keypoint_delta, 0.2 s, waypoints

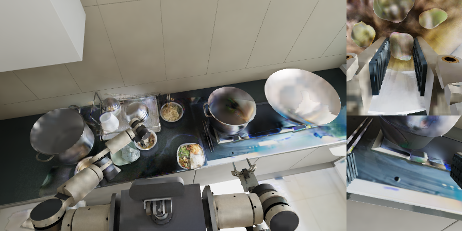R 363 1200 428, -10 34 94, 94 -28 20, 76. L -223 1288 573, 3 100 2, 88 -2 -48, 21. Camera 1325, -2 85 53, 100 2 0

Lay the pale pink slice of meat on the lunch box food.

L503472498494500504502500500
